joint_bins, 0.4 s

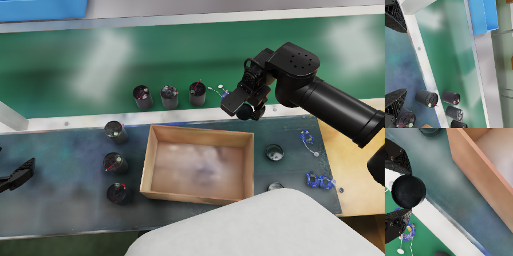R joints -66 -33 78 -73 22 -2 80, 517 -174 73, 0 -1 -100, 75 66 -1, 59. L joints 13 17 46 -132 -19 56 -80, 371 463 218, 75 -26 -60, -35 -94 -2, 92. Camera 148 28 861, 38 -2 -93, -7 -100 0

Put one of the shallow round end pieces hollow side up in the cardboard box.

123 125 127 117 126 120 135 143 128 128 128 128 128 128 128 255
